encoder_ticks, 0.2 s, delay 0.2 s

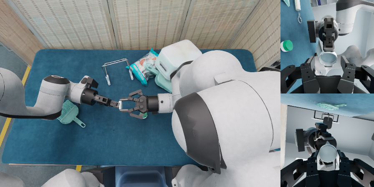R joints 28 19 -21 -152 100 85 -44, 344 38 172, 3 100 0, -98 2 -18, 37. L joints 38 27 -29 -137 -54 93 32, 347 69 169, -35 -93 -6, -18 1 98, 55. Camera 118 -34 864, 37 -1 -93, -7 -100 -2
2365,2263,1811,314,3191,3016,1545,37,2477,2358,1721,491,1431,3108,2410,55

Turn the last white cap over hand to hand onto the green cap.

2369,2238,1803,306,3179,3053,1560,0,2478,2337,1731,482,1429,3114,2385,61
